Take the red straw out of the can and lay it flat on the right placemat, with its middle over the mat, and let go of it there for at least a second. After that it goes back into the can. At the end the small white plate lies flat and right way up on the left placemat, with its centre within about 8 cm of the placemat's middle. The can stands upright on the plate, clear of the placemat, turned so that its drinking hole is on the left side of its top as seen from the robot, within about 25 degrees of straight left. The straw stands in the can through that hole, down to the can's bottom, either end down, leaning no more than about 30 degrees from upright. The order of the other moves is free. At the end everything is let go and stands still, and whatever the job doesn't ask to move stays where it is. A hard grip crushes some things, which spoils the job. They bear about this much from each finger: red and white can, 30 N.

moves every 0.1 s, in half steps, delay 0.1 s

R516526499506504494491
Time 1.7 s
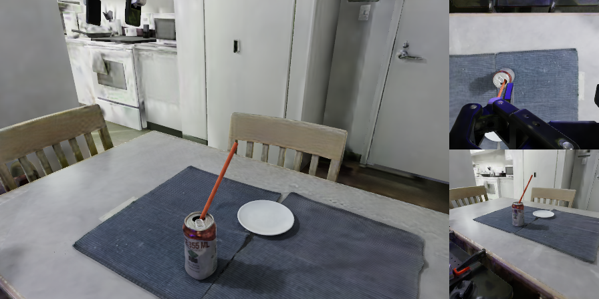C526 R458509370489597480418502557084e409447279

R534550498515508489491
R548572495521512483493
R555582485523514479491
R555582477523514477491
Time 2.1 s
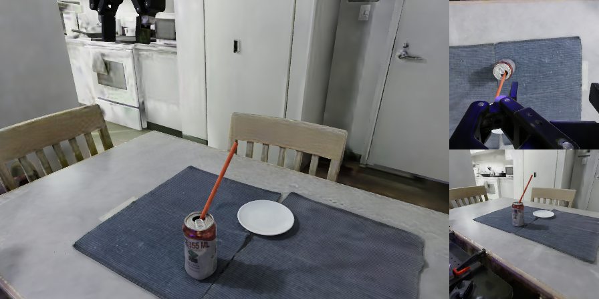C526 R464518372493599488420502560074e408447277

R554580475526514475492
R551580477526514475492
R551578477526516475492
R551578477526516475493
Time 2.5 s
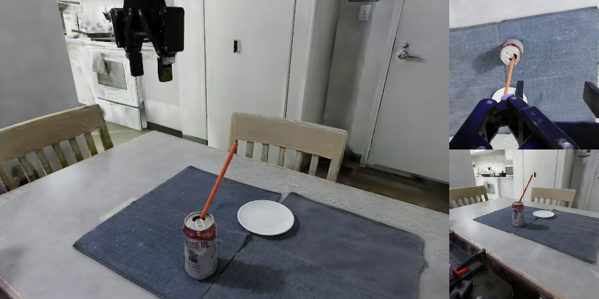C526 R472530371503600500424502565057e405447272

R553578477526516475491
R553578477526514475491
R553578477524514475492
R551578479523514477493
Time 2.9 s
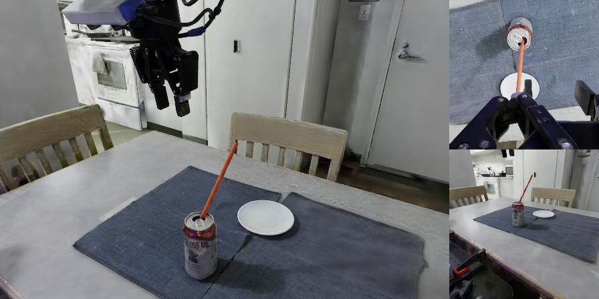C526 R481543370514598512429501570048e403447269

R549574483521514479493
R545568485519512481493
R537552490515510485500
R528546496509506490500
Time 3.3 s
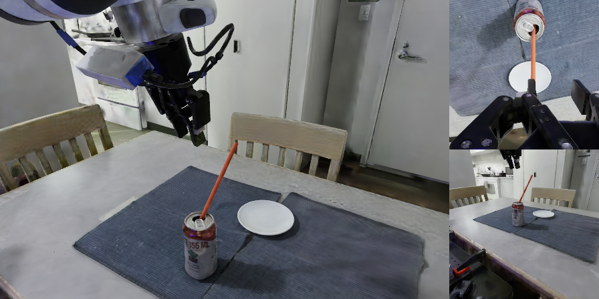C526 R487554369523595521433500574041e403447270

R522540499504504494500
R520536503502502494500
R520532503
R518528501
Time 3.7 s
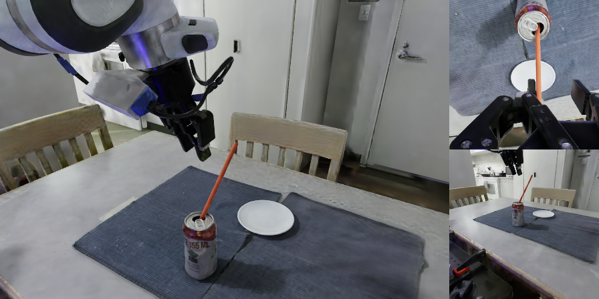C526 R488559369525594523434499575041e406447273

R516524501
R516520501
R516518501
R516518501502502496500
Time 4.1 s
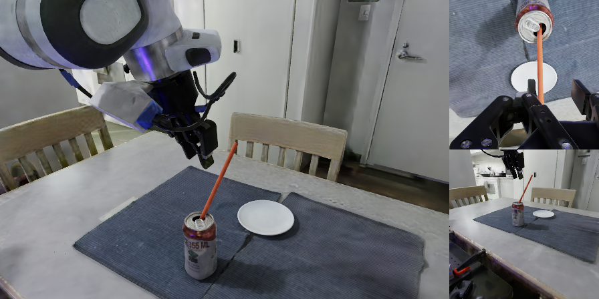C526 R489563370525594523434500575041e408447276

R514514501
R512510499
R510504497
R508500496
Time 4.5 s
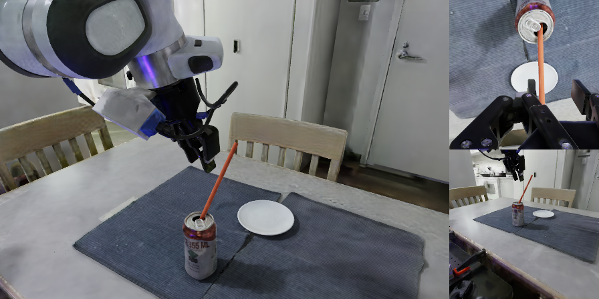C526 R490565370526594524434499575041e409447277

R508500496
R506500496
R502500498
R500500498
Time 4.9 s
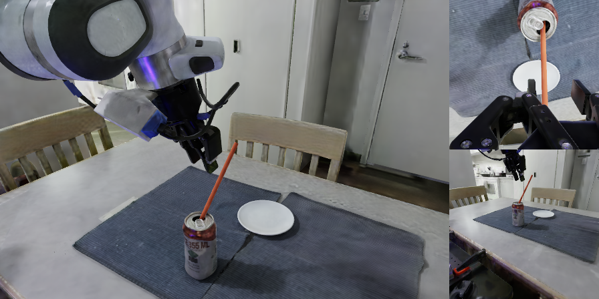C526 R491565370527593524434500575041e409447278

hold
hold
R508522508
R513540513
R515546515
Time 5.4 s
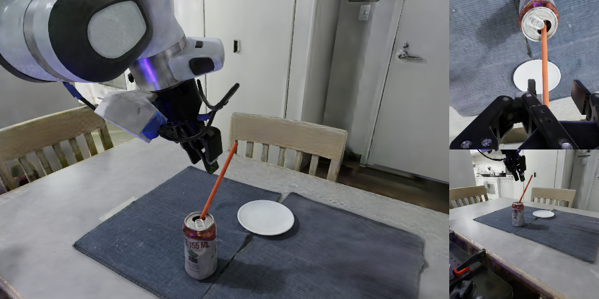C526 R492566370528593524434500575041e410447279

R515550515
R515546515
R517538517
R517530517
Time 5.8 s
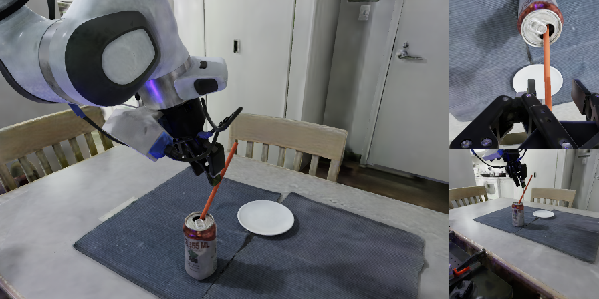C526 R493573371527593524434500575041e415447284

R517524517
R515514515
R515512515
R515512513
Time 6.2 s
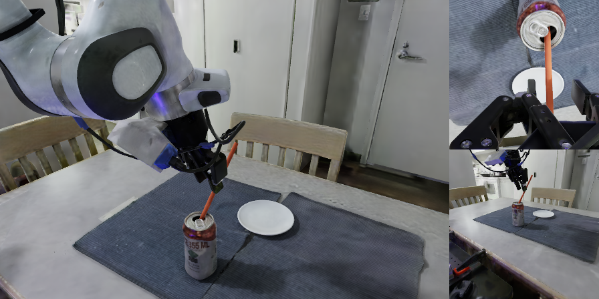C526 R493576372527593524434500575041e418448287

R515514513
R515516513
R513512513
R511506511
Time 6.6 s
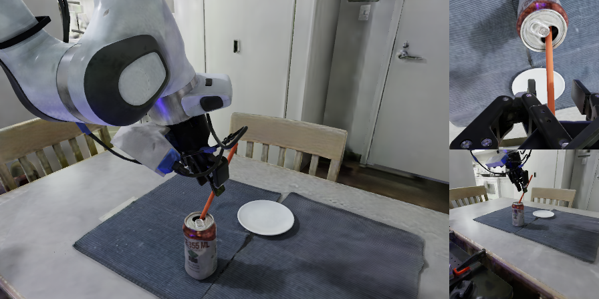C526 R494578372527593524434500575041e419448289

R511502511
R509498511
R510498509
R510498509
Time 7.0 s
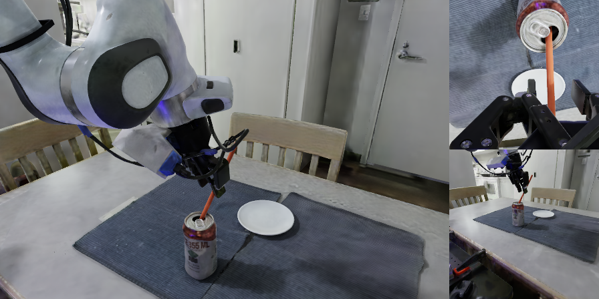C526 R494579373527593524434500575041e420448290

R508500506
R506500504
hold
hold
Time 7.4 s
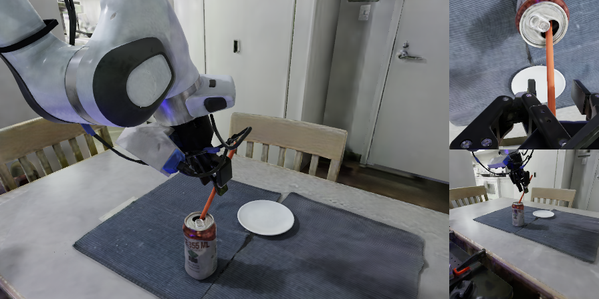C526 R496579374527593524434500575041e421448290

hold
hold
hold
hold
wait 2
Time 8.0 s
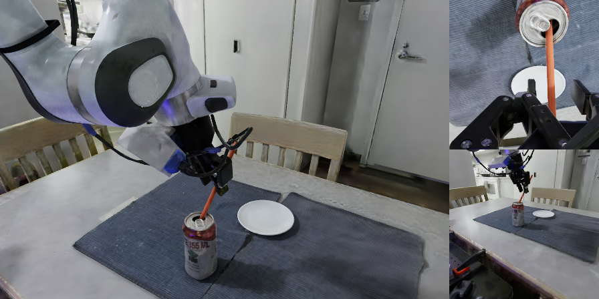C526 R496579374527593524434500575041e421448290

hold
hold
R500498498500500500460
R500498498500500500460
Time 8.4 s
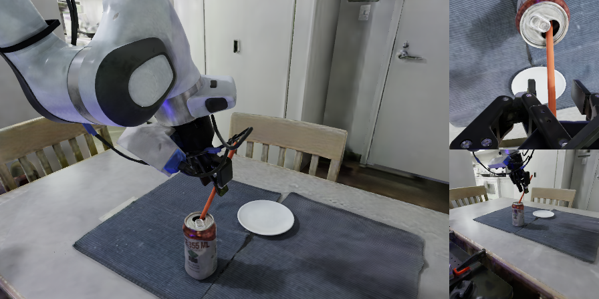C526 R496579374527593524434500575039e421448290

R500498498500498500461
R500498498500498500470
R500498500500498500480
R500498500500498500488
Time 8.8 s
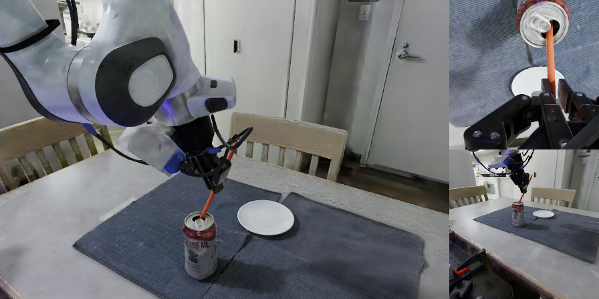C526 R496579374527593524434500575008e421448290

R500498498500498500492
R498498498500500500492
R498498498500500500492
hold
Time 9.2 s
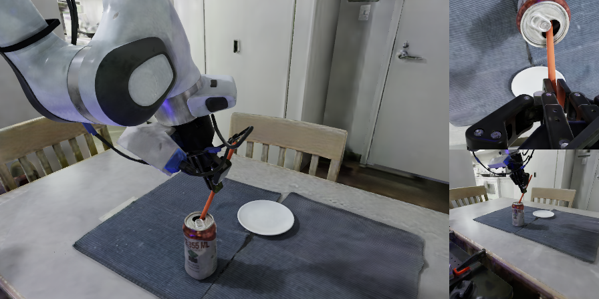C526 R496578374527593524434500575008e421448290

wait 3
R502486504
R506472508
R517450519
R524434530
R532422538
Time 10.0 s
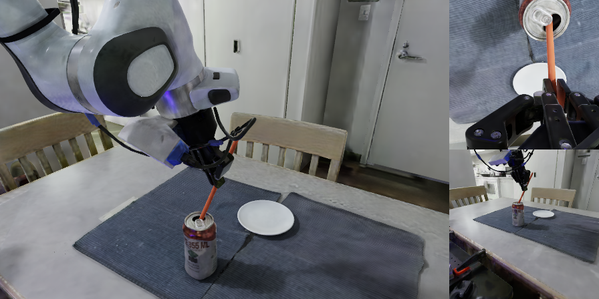C526 R498574375527593523434500575008e419448288

R538420542
R540420542
R542422543
R532448532
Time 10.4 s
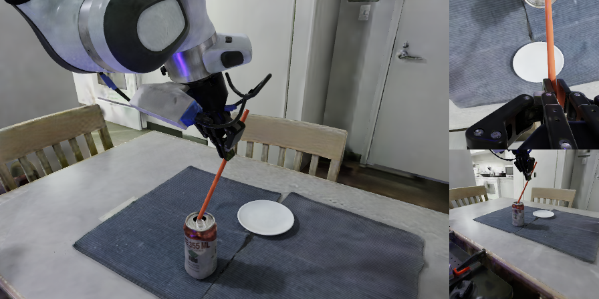C526 R503561380527593524434500575008e417447287

R521472523
R511494513
R506506508
R506508506
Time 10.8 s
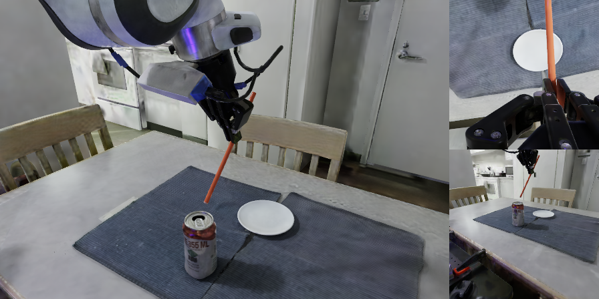C526 R504557382527593524434500575008e417447286

R506508506
R506508506
R506506508
R506504508
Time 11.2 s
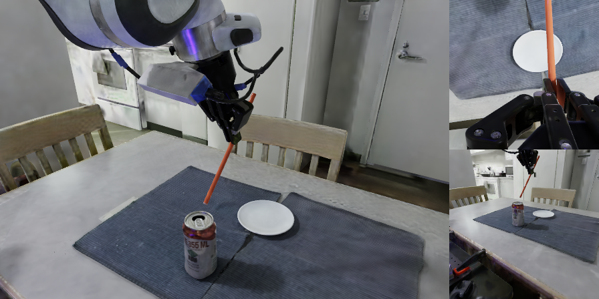C526 R504557382527593524434500575008e417447287

R506502506
R504500502
hold
hold
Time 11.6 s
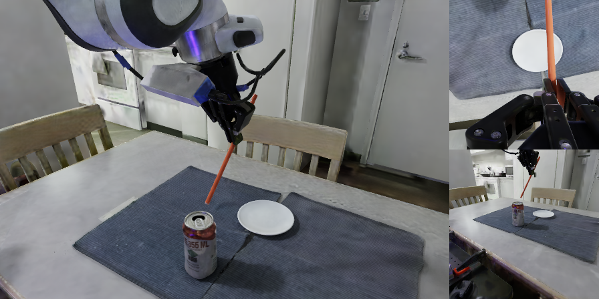C526 R505558383527593523434500575008e418448288

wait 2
R509506485490490505492
R518514469477482511492
R529522458467474516492
R537528456463472518492
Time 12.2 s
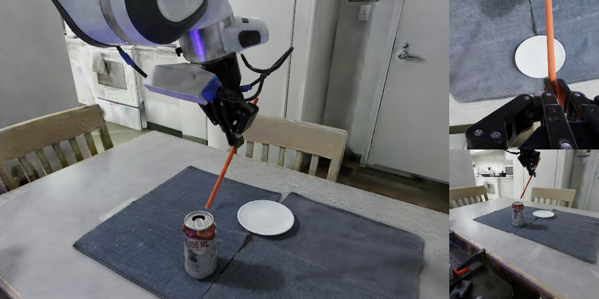C526 R506559378522596517429504570008e420448289

R541540458463470520492
R543552458461468520492
R543568458461468520492
R545578457461470520492
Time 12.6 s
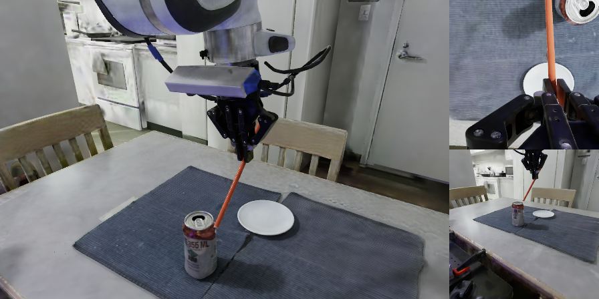C526 R510565371510599501418508556008e426450294

R540562468471478512492
R542564466469478510492
R542566462467476510492
R536554466471480508492
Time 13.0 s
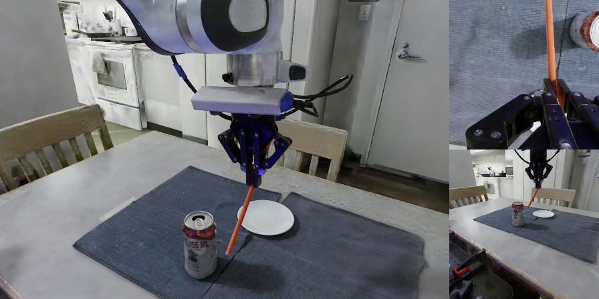C526 R514575366503599487411508544008e434454302

R540562464471480510492
R543568458469478512492
R540558462471480508492
R542566462469478510492
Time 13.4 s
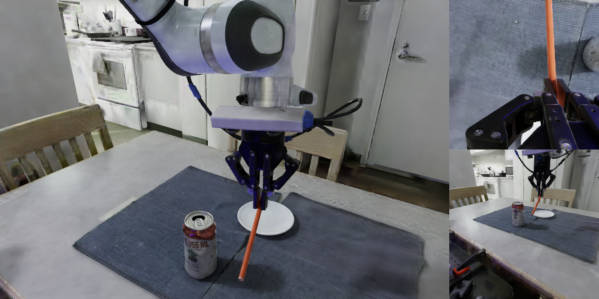C526 R517584361498597474406507534008e441460309

R544570461467476510492
R540560466471480508492
R542566464471478510492
R544570461469476510492
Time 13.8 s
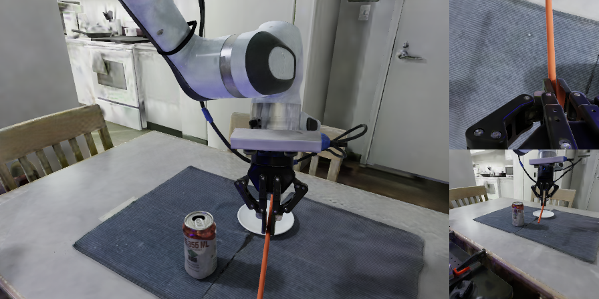C526 R520594356496592461403505522008e448467315

R542556464473480508492
R542564466473480508492
R540564468473482508492
R536558472476484507492
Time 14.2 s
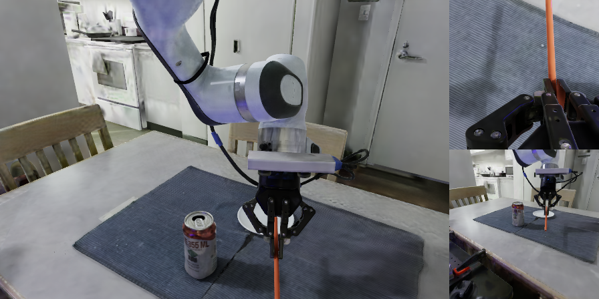C526 R524604351495586450401501511008e453475321

R531556482482488503492
R525548489488492499492
R520540493492494498492
R518530495494496498492
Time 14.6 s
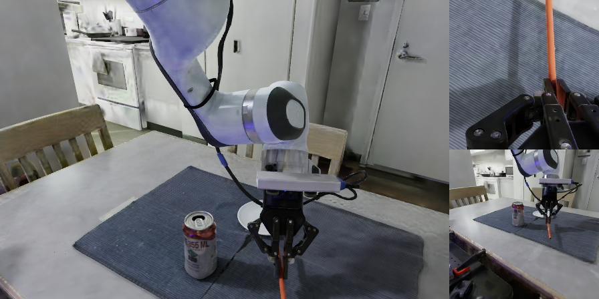C526 R525612349494583444400498507008e457482325

R518524497
R518520497
R516520497
R516520497
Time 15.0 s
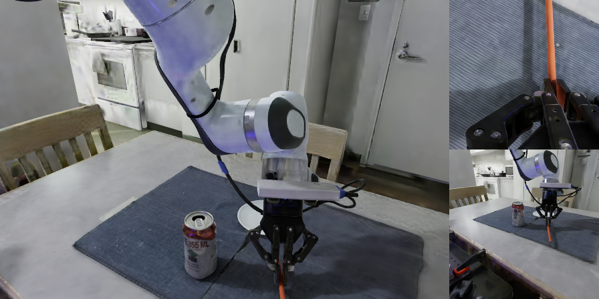C526 R526616349494582443400497507008e458485327

R516522497
R516520497498498494492
R518516499500498494492
R518510499500498494492
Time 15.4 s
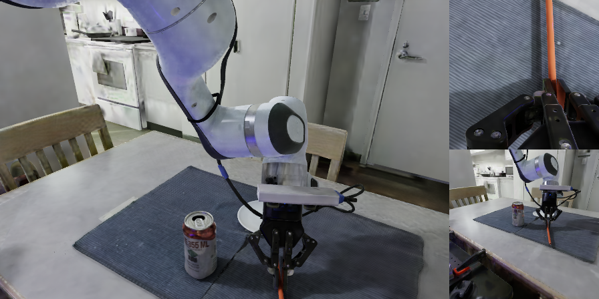C526 R525618348494582443400497507008e459486327

R518506499500498494492
R518504499500498494492
R516504499500498494492
R514506499
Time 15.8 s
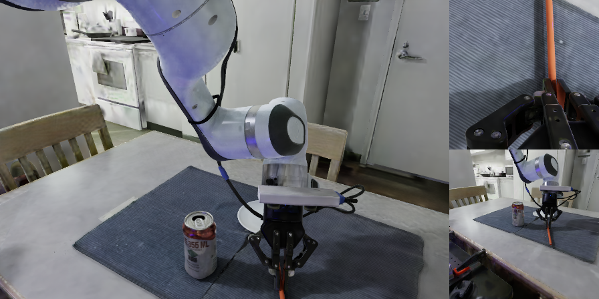C526 R527618349495582443400498506008e459487327

R508506498
R504504498
hold
hold
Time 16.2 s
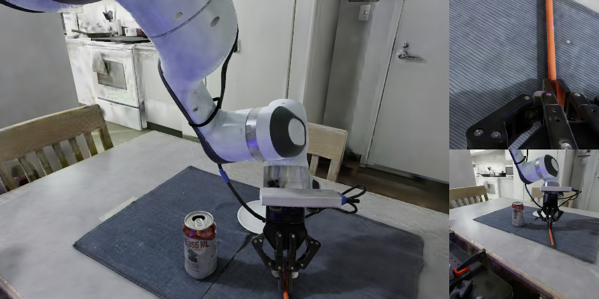C526 R528619348496582442400499505008e460487327

hold
hold
hold
hold
hold
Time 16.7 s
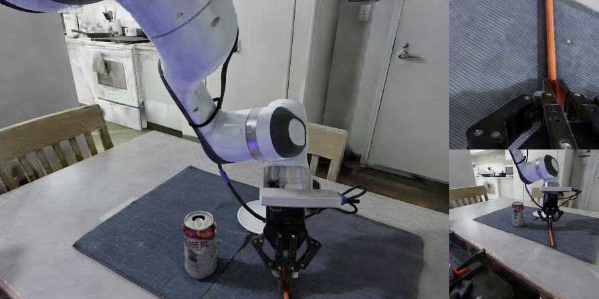C526 R528619348497582443400500506008e460487327

hold
hold
hold
R500498500500500500518
R500498500500500500518
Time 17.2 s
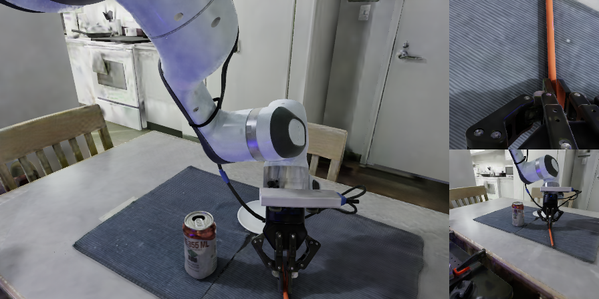C526 R528619348496582443400500506008e460487327

R500498500500500500518
R498498500500500500510
hold
hold
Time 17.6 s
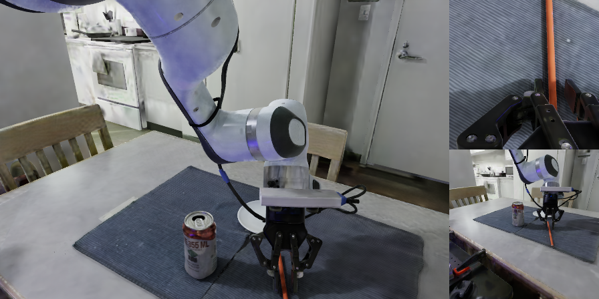C526 R528619348496582443400500506026e460487327

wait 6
R498460502
R496420506502500496500
R484416533507498486500
R469426554511498477500
